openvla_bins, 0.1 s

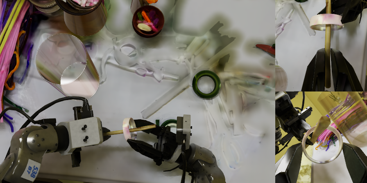R -7 88 748, -88 -42 -21, 12 -64 76, 51. L -68 90 733, 73 1 69, 15 97 -17, 7. Camera 864, 2 -16 -99

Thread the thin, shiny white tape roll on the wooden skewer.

127 128 128 128 128 128 33 128 128 128 128 128 128 0
